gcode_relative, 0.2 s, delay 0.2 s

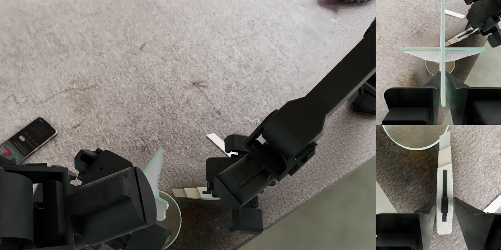R -32 -11 33, 17 25 -95, 86 -51 2, 24. L -14 191 189, 22 -36 -91, -85 -52 0, 3. Camera -185 172 664, 46 -26 -85, -49 -87 0

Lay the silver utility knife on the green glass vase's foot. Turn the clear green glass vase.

T1 G91 G1 X-2.7 Y1.1 Z-0.7 A-0.2 B0.1 C1.3 S0.0
T2 G91 G1 X0.0 Y0.0 Z0.0 A0.0 B0.0 C0.0 S0.0
